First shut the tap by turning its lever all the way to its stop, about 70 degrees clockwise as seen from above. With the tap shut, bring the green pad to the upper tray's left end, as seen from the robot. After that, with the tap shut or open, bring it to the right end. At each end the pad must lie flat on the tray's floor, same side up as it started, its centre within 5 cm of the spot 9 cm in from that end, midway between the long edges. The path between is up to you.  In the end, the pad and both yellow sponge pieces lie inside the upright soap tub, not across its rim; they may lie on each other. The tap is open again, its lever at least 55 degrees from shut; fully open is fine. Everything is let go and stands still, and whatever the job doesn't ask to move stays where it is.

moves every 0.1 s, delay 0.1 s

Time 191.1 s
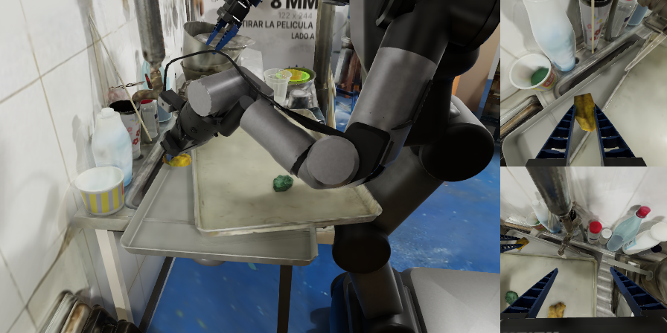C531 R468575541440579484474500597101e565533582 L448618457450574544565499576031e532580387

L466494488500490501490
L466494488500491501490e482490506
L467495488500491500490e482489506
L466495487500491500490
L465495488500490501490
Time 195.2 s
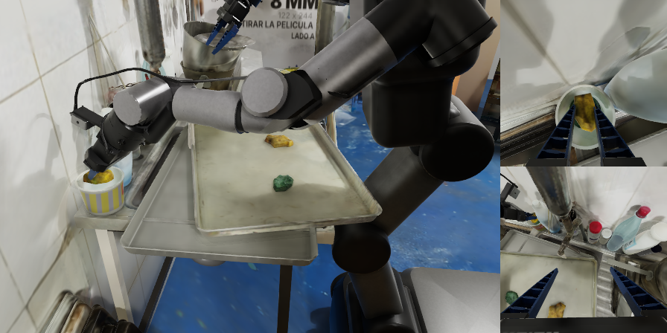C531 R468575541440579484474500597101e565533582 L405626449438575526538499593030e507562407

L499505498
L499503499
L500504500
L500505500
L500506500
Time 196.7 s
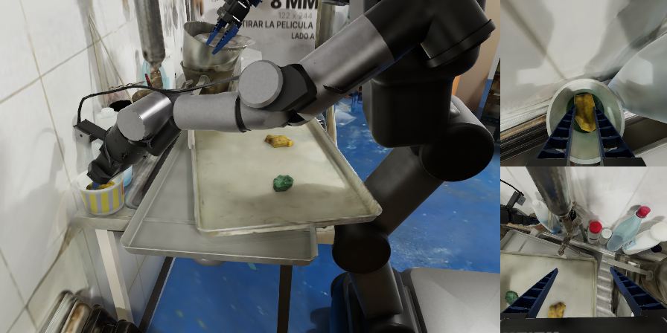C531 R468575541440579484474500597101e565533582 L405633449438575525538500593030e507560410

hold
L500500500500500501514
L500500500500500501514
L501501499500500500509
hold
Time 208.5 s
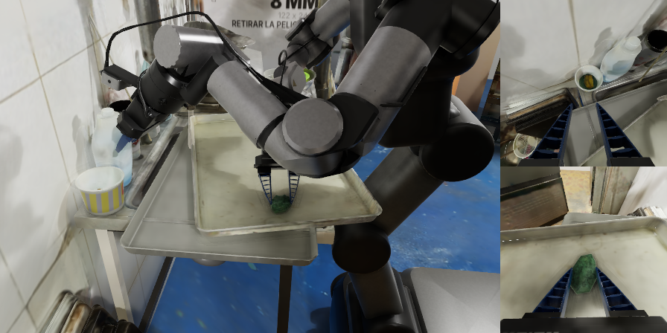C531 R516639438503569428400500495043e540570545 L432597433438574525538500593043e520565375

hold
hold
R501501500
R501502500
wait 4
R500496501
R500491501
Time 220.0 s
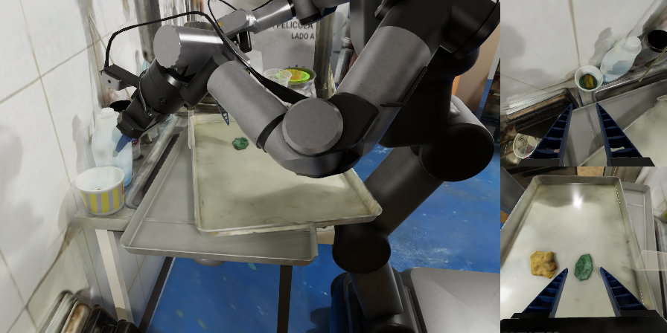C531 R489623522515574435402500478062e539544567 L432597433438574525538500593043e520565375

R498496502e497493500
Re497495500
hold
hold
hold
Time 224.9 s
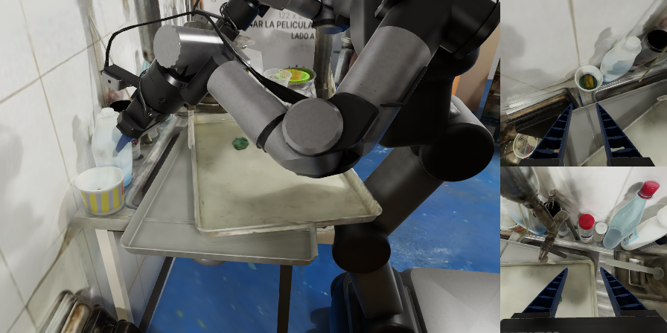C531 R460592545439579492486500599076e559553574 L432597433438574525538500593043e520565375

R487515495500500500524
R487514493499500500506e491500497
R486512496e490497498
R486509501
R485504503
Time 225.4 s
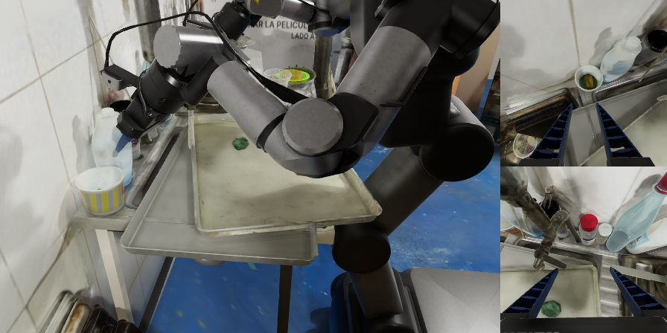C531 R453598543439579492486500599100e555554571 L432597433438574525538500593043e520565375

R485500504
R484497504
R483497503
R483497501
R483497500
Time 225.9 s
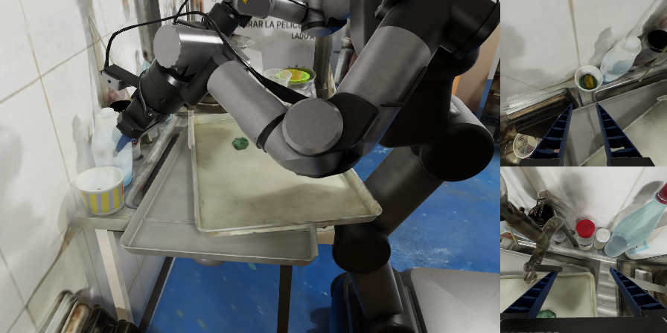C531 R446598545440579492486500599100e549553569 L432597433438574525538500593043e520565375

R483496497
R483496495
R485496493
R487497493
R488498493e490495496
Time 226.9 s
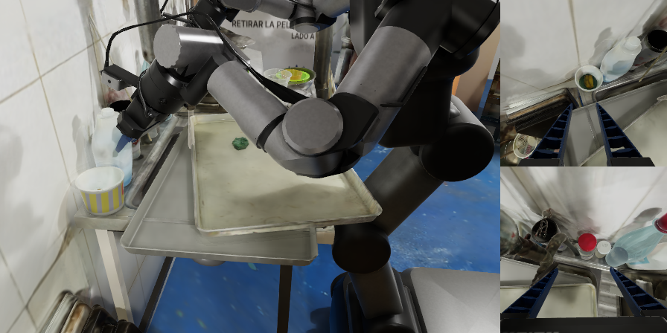C531 R440591544439579491486500599100e543548568 L432597433438574525538500593043e520565375

R522475519
R526473521
R528472522e528472524
R528473522e530468523
R522479520
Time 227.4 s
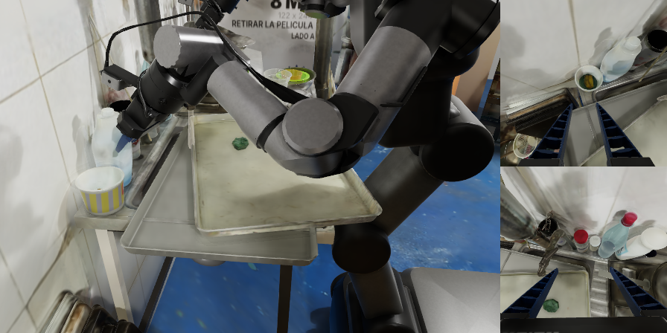C531 R453577553439579491486501599100e553540576 L432597433438574525538500593043e520565375

R516484515
R508492507
R502498504
hold
hold
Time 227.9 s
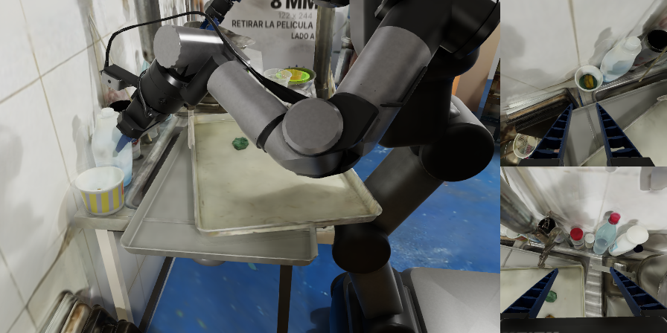C531 R457573556439579491486500599100e558534580 L432597433438574525538500593043e520565376

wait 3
L503505510500503500500e500501503
L513517537500512500500e499506509
L529532571500523500500e499511517
L549542597501531500500e500514523
L569544610503536501500e501516527
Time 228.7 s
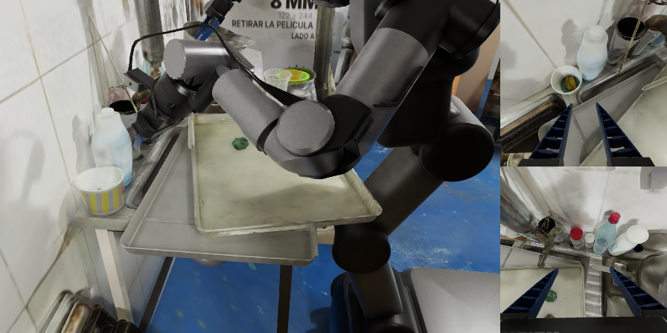C531 R457574557439579491486500599100e558534580 L443608459447573543564501577043e520568381

L586541611504539502500e503516528
L595535600505537502500e503514528
L593526582506532502500e504512524
L578518558506524502500e504509519
L550510533504515501500e503505511
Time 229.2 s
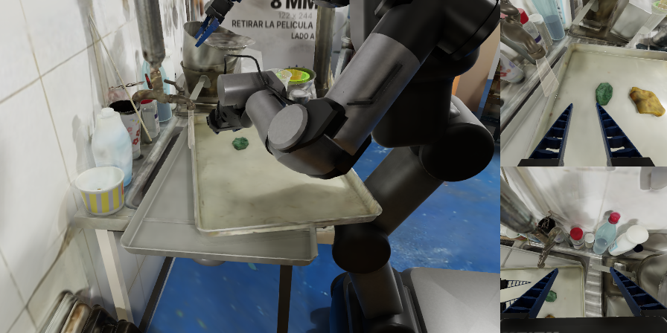C531 R457573557439579491486500599100e558534580 L483623504477566572595500530043e521575393

L520505512501506500500e501502505
L503500502
hold
hold
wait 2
L497509506500500500533
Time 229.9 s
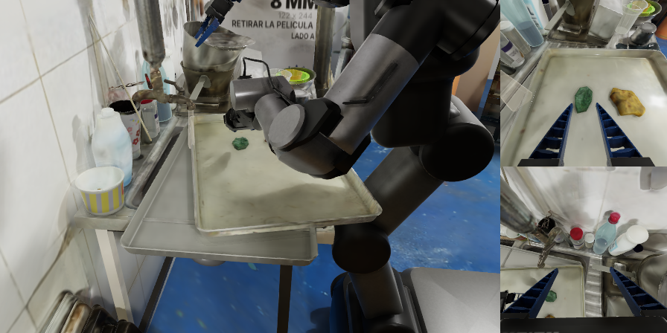C531 R457573557439579492486500599100e558534580 L492624510484564575598500521043e522576396

L495519511500500500533
L499514508500500500519
L499512507
L498514510
L499515509
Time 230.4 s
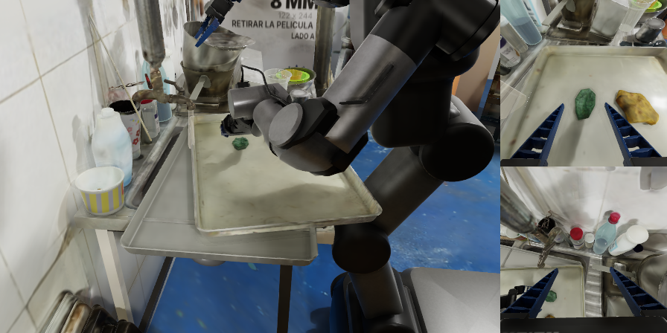C531 R457573557439579492486500599100e558534580 L490632514483564575598500522076e522577400

L500507505
L500506503
L500508504
L500509504
L500506503e495496504
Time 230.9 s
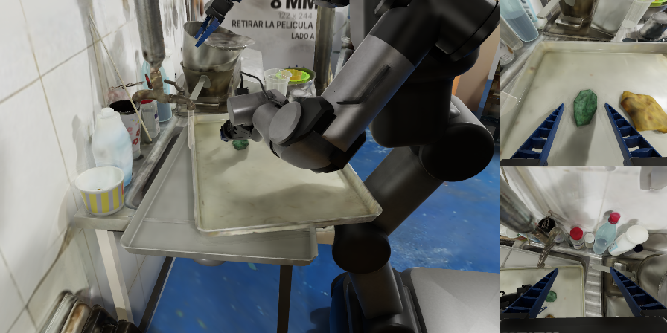C531 R457573557439579492486500599100e558534580 L490636516483564575598500522076e522577403

L501506502e494496502
L500507500
L500508500
L500506501
L501503501
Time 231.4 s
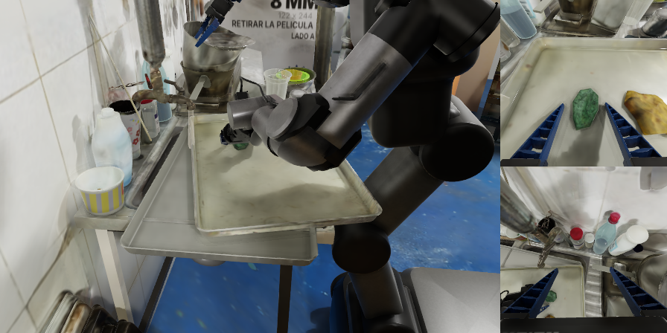C531 R457573557439579492486500599100e558534580 L490639517483564575598500522076e521577404

hold
hold
hold
L501501500499500500460
L501501500499500500460
L501501500500500500466
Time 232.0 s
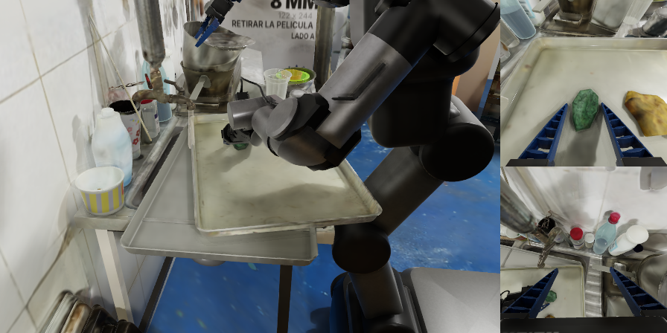C531 R457573557439579492486500599100e558534580 L490639517483564575598501522043e521577405

L500501500500500500484
L500501499500500500484
L500501499500500500484
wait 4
L500487499
L499473498
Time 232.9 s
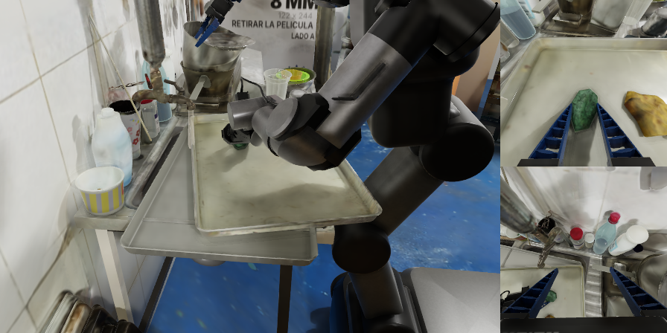C531 R457573557439579492486500599100e558534580 L490638516484565574598500521044e521576403

L490462491500496500490
L482461481500492500490
L478473476500490500490
L479487473500490500490
L480492473500490500490
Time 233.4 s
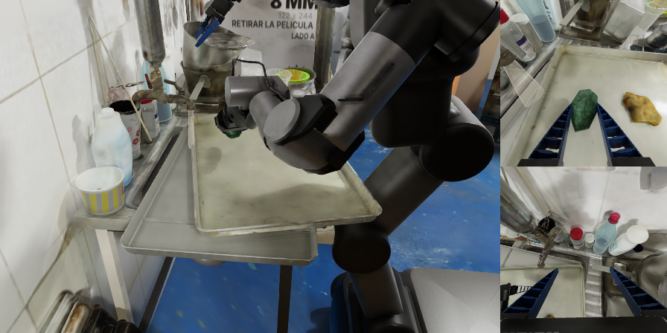C531 R457573557439579492486500599100e558534580 L483625506475566571594499534044e520575396

L479492473499489500490
L479492473499489499490
L479493473500490499490
L478493473500489500490
L477493473499489500490
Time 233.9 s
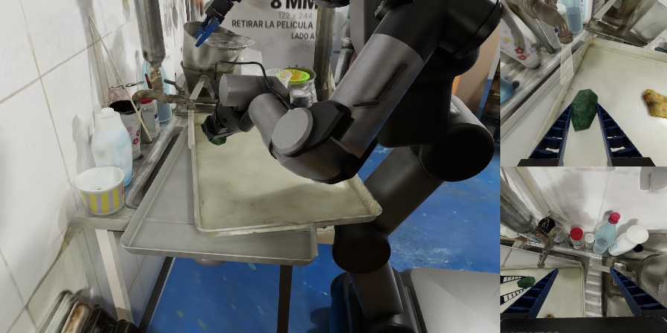C531 R457573557439579492486500599100e558534580 L472623491463568563585498552044e523574388

L477493475500490500490
L475493475500490500490
L475494475499490500490
L474493476499490500490
L473494477500491500490
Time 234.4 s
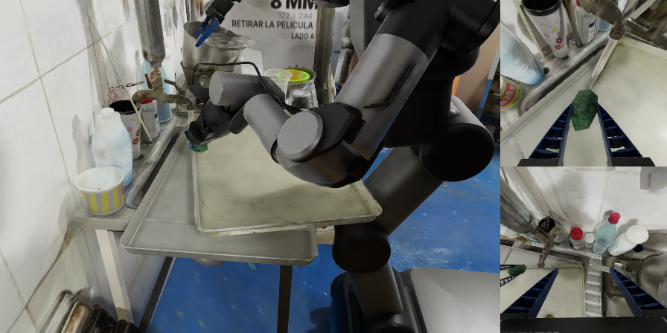C531 R457573557439579492486500599100e558534580 L460621478453570553574499567043e524573383

L471493477500492500490
L471493478500492500490
L470492480500491500490
L470493480499491500490
L470492481499492500490
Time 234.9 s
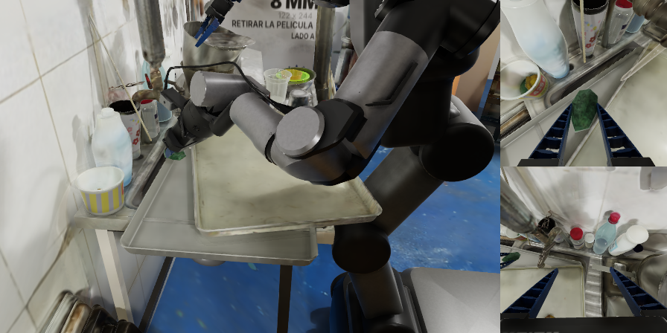C531 R457573557439579492486500599100e558534580 L446620466447572544563499578043e521570382

L469492481500492500490
L468492480500492500490
L469492480500492500490
L469492481500492500490
L469492481500491500490
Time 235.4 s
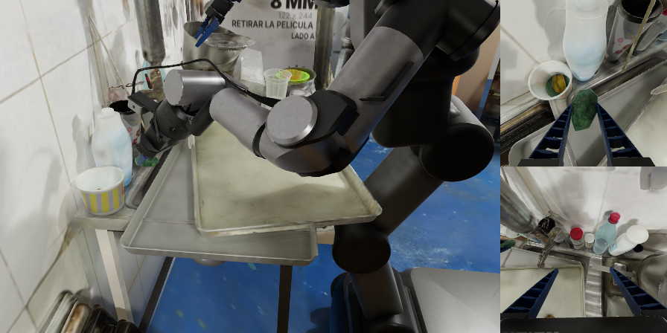C531 R457573557439579492486500599100e558534580 L432619454442574535551499586043e517567384

L470491482500492501490
L468493486499492501490
L468496490499492500490
L474495495501494500490
L478497500
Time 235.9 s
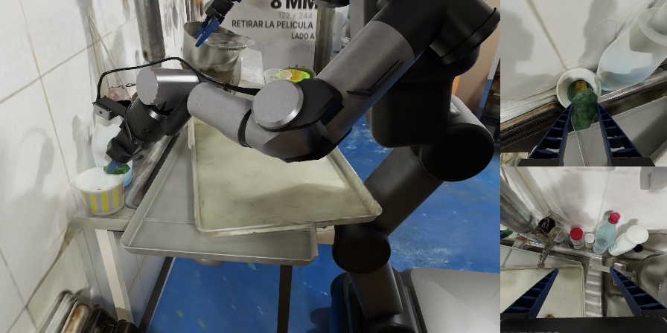C531 R457573557439579492486500599100e558534580 L417618446439575525538500593043e511563389

L481499504
L484498505
L488497504
L491498505
L492499506
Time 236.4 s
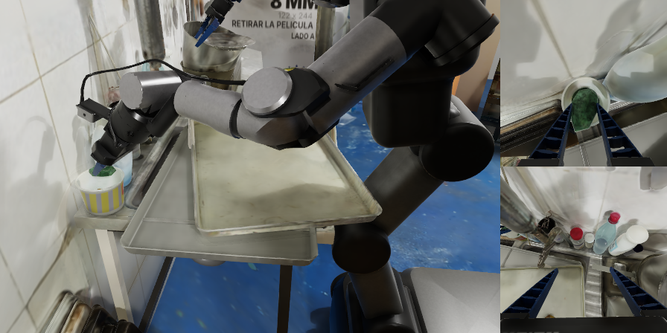C531 R457573557439579492486500599100e558534580 L410619446438575525537500593043e508560395

L492499506
L493498506
L493497506
L493498506
L493498506
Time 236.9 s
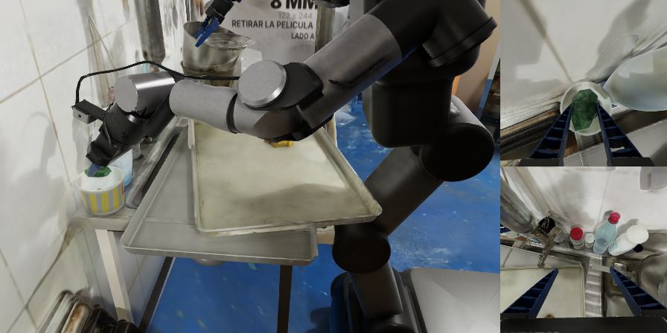C531 R457573557439579492486500599100e558534580 L407621447438575525537500593043e506559398

L496497505
L498496504
L499496503
L499496503
L499497503
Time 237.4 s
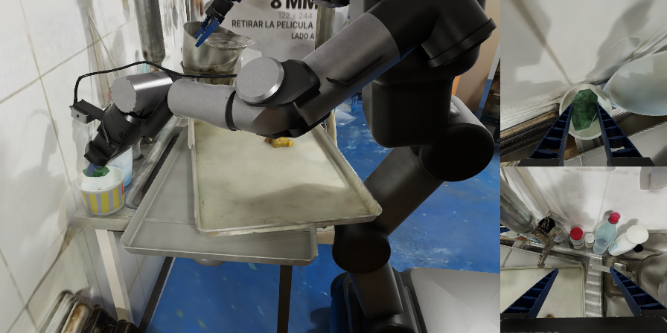C531 R457573557439579492486500599100e558534580 L407620448438575525537500593043e506558400

L499498502
L499498502
L499498501
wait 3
L500503500
L500505500
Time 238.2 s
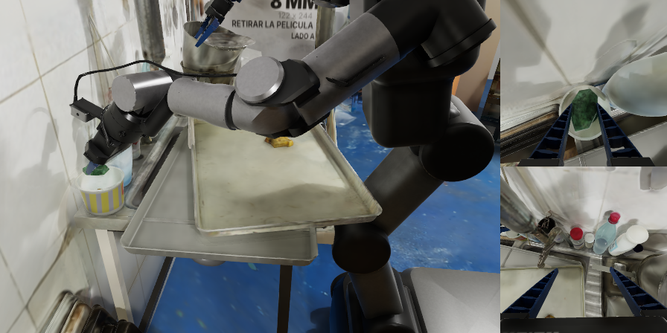C531 R457573557439579492486500599100e558534580 L406620448438574525537500593043e506558400

L501507500
L501508499
L501507499
L501508499
L501508500
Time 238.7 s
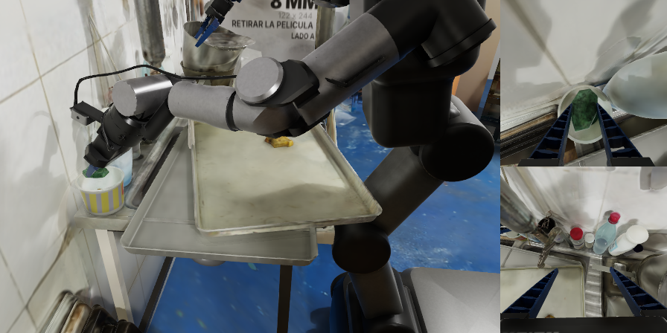C531 R457573557439579492486500599100e558534580 L406622448438574525537500593043e506558401

L502508500
L501508500
L501507499
L501507499
L501508500
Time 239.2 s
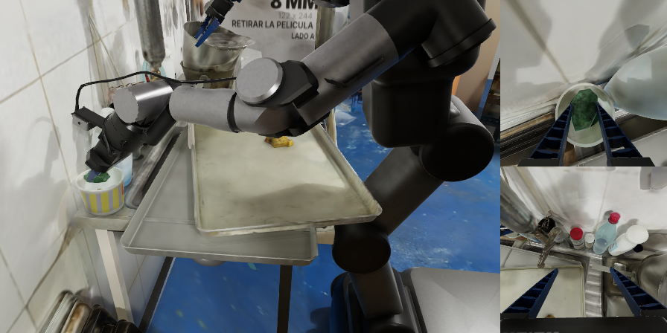C531 R457573557439579492486500599100e558534580 L406625448438574525537499593043e506559402

L501508500
L501507500
L501505500
L501506500
L501507500
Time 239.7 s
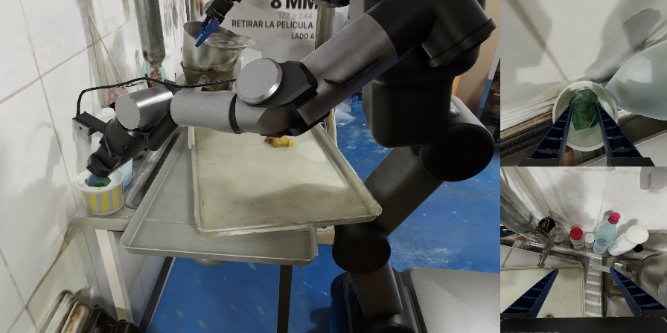C531 R457573557439579492486500599100e558534580 L406628448438574525537499593043e506560404

L501508500
L501507500
L501505500
L500503500
hold
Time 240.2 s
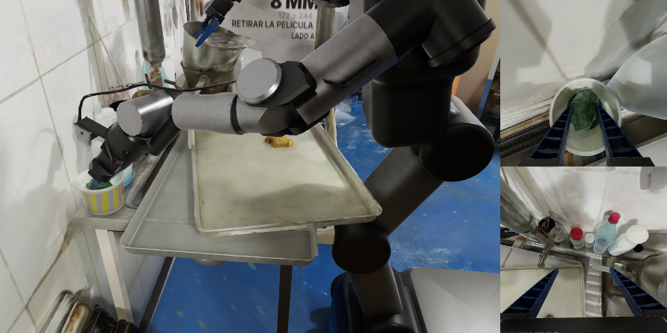C531 R457573557439579492486500599100e558534580 L406631448438574525537499593043e506560405

hold
hold
hold
L501501500499500500514
L501500500499500500511
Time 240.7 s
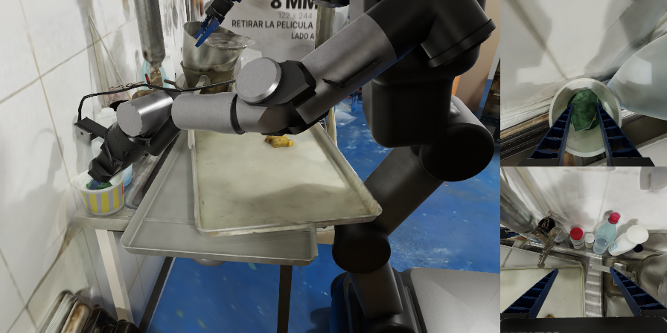C531 R457573557439579492486500599100e558534580 L406631448438574525537500593046e506560405

L501500500500501500507
hold
L500501498
hold
L506489497
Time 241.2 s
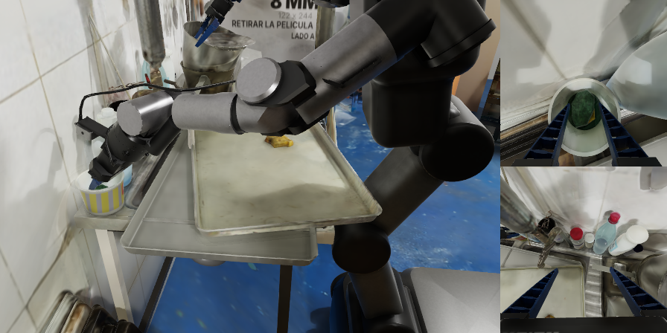C531 R457573557439579492486500599100e558534580 L406631449438574525538500592053e507560402

L512477495
L518469490
L523467487
L527464482
L530463481
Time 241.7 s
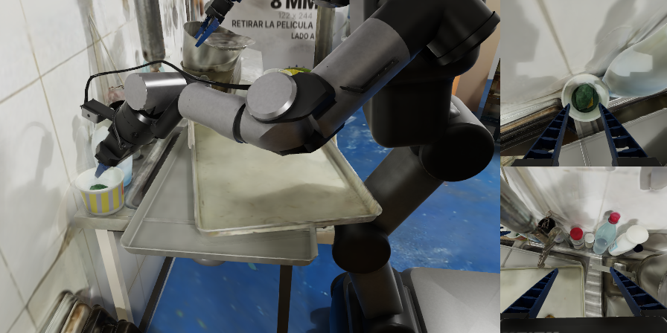C531 R457573557439579492486500599100e558534580 L416615443438574525538500593053e511561387

L531462479
L532462480
L526469483
L520476487
L511488493
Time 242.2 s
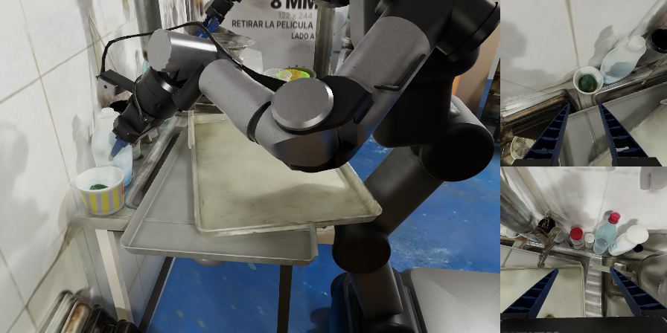C531 R457573557439579492486500599100e558534580 L431598434438574525538500593053e517558372

L503497498
hold
hold
hold
L504504507500501500500e499502503
L514515525499505499500e499507509
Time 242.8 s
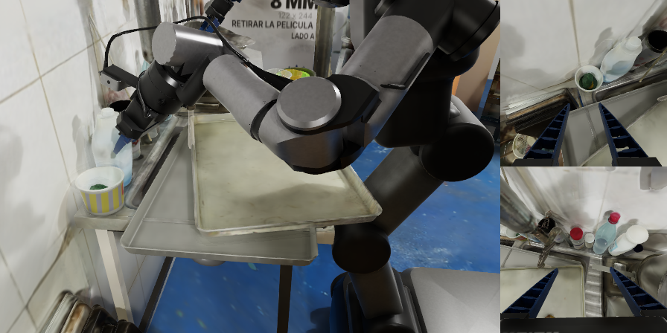C531 R457573557439579492486500599100e558534580 L432598434438574525538500593053e518558371

L529530548498512498500e498514517
L545539569497518498500e498518524
L562541584498522498500e498521530
L578539594499525498500e500522535
L591533595500527500500e502522538
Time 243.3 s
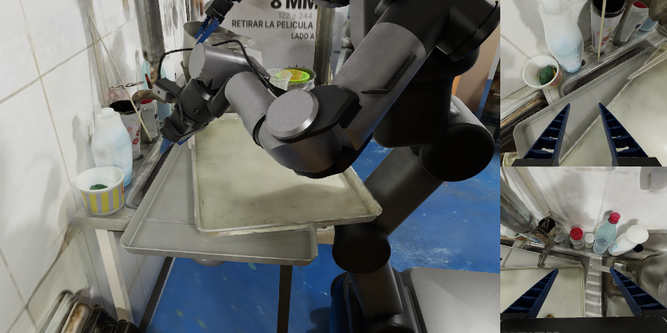C531 R457573557439579492486500599100e558534580 L458617469451577540565502576053e518566382

L601525592502529501500e504520538
L607517582503529501500e506517537
L602508567504526501500e506514534
L591501551504522501500e507511528
L571498535504517501500e506508521
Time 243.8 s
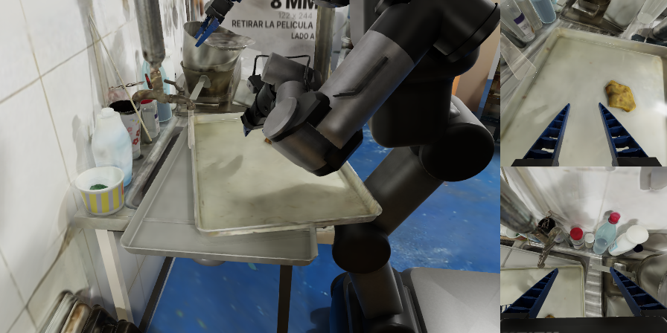C531 R457573557439579492486500599100e558534580 L509624508474573563593501538053e520575399

L543498520503511500500e503504512
L516499507501504500500e500501505
L503499502
hold
hold
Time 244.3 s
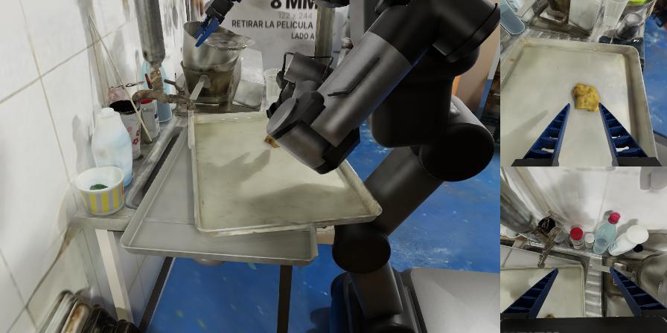C531 R457573557439579492486500599100e558534580 L520624513480572566596500530053e522577404

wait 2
L500510506500499501540
L500520512500498501540
L501523512499499499531
L499519510499499499512
L498515508
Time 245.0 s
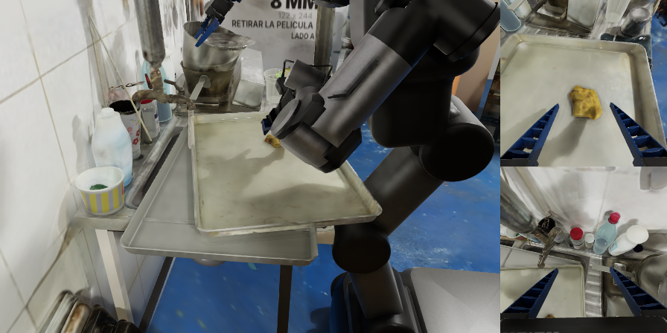C531 R457573557439579492486500599100e558534580 L519631518478572566595501531098e524578408

L500513505e497498505
L500511503e495496503
L498509503
L498507502
L499506501
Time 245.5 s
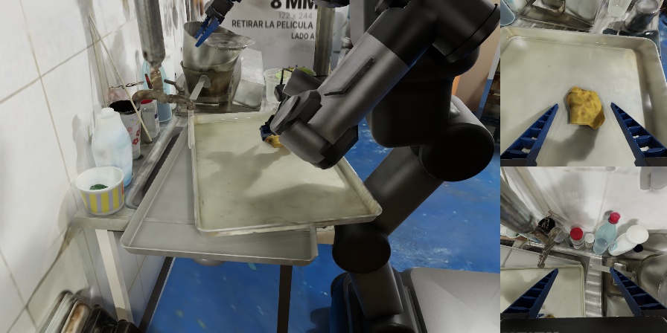C531 R457573557439579492486500599100e558534580 L519637520478572566595500532098e524578411

L500506501
L500507501
L500507500
L501504500e496497500
L501502500e496497500
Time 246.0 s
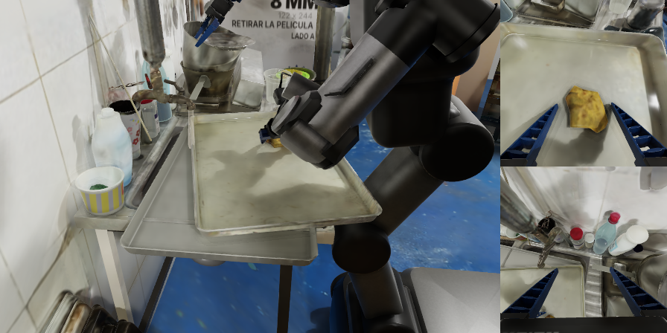C531 R457573557439579492486500599100e558534580 L519639521478572566595500532098e524579411

hold
hold
hold
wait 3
L500501499500500500460
L500501499500500500460
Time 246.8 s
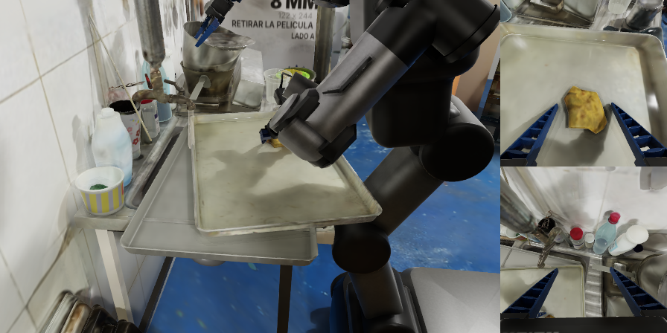C531 R457573557439579492486500599100e558534580 L519639521478572566595501532084e523578411

L501501499500500500461
L501501500500500500479
L501500500500500500484
L501500500500500499484
L501501500500500499484
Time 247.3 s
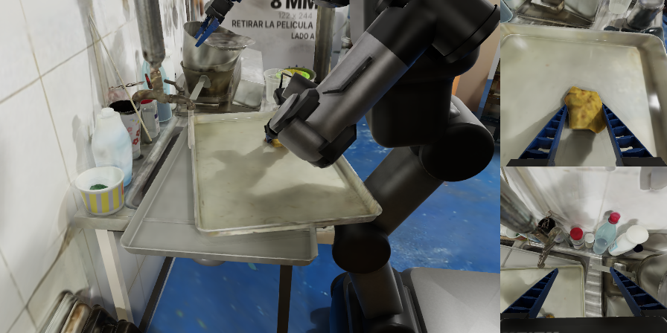C531 R457573557439579492486500599100e558534580 L519639521478572566595500532061e523578411

hold
hold
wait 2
L500487498
L499473498
L485463493501497501490
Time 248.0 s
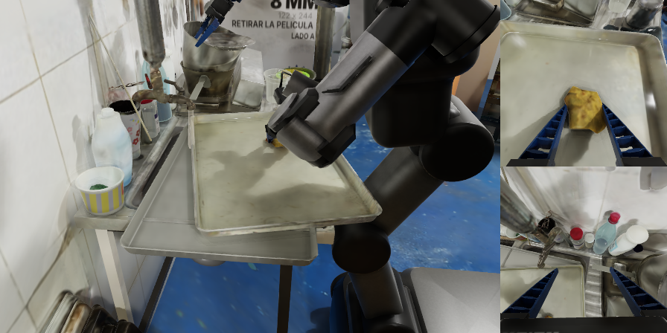C531 R457573557439579492486500599100e558534580 L519635520479573565595499532061e522577409

L474462485501494501490
L469475480501493501490
L470487481501494501490e490489481
L472494481500493500490e492491483
L471493482501493501490
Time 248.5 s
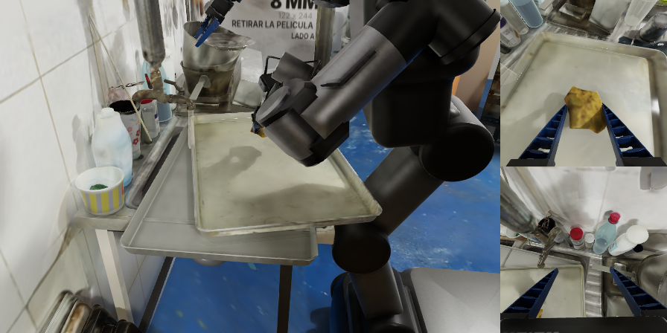C531 R457573557439579492486500599100e558534580 L505625510471573562590500543061e516572402

L471494481501493501490
L472495480501494500490
L473495481501494500490
L471495480500493500490
L473495481501493500490
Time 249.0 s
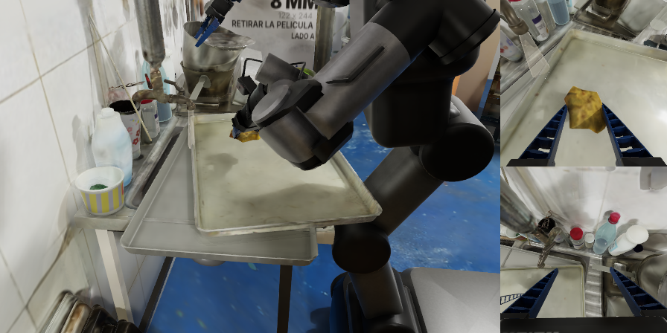C531 R457573557439579492486500599100e558534580 L490624498464573557585500553061e515568393

L471494481501493500490e503498486
L471495479500493500490
L471496480500493500490
L472496480500493500490
L471495480501493501490
